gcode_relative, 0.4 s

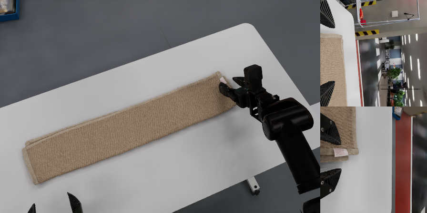R 627 -414 28, 81 0 -59, 0 -100 0, 47. L 442 289 120, 99 -3 -10, -4 -100 -6, 95. Camera 158 55 1064, 41 -16 -90, -38 -93 0

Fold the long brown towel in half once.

T1 G91 G1 X2.4 Y0.1 Z-3.8 A0.0 B0.0 C0.0 S1.4
